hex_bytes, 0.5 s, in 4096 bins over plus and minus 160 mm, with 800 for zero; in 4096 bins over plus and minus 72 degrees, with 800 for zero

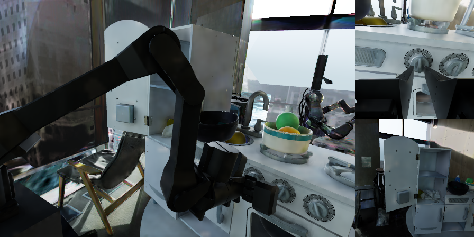R 202 271 457, 73 21 66, 68 -11 -72, 18. Camera 674, 1 24 97, 100 -6 0

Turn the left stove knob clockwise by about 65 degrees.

7FB7FC85A800800800D8C
